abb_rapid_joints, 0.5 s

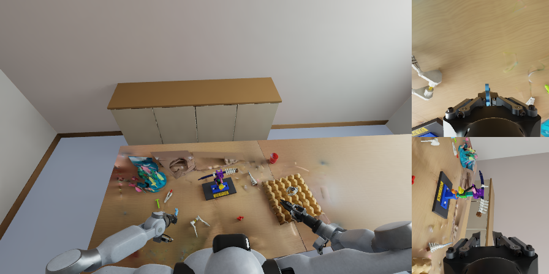R joints -71 -39 -31 119 -21 15 68, 344 -337 293, 75 63 -20, 16 11 98, 23. L joints -18 -6 84 -128 82 -25 31, 379 252 66, 46 -17 -87, 30 95 -2, 6. Camera -54 53 1290, 66 -1 -75, -4 -100 -2
T_ROB_R: MoveAbsJ [-71.3,-39.4,-31.0,119.3,-21.4,15.3,68.3], vmax, fine, tool0;
T_ROB_R: g_MoveTo 23.0;
T_ROB_L: MoveAbsJ [-17.6,-6.4,83.6,-127.9,82.2,-25.3,30.9], vmax, fine, tool0;
T_ROB_L: g_MoveTo 6.5;

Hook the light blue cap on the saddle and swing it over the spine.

T_ROB_R: g_MoveTo 23.9;
T_ROB_L: MoveAbsJ [-29.0,-6.7,72.6,-127.5,48.9,-32.9,36.9], vmax, fine, tool0;
T_ROB_L: g_MoveTo 0.0;
